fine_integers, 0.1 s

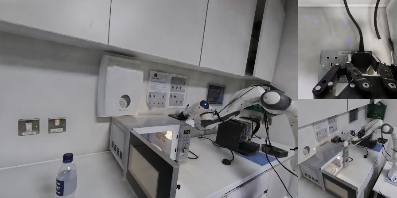R 800 152 194, 82 3 -57, -3 100 0, 47. Camera -119 960 484, 86 -51 -10, -50 -86 10
80009,15153,19406,-399,21798,166,4696

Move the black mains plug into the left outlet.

81380,15480,19093,-365,21808,225,666
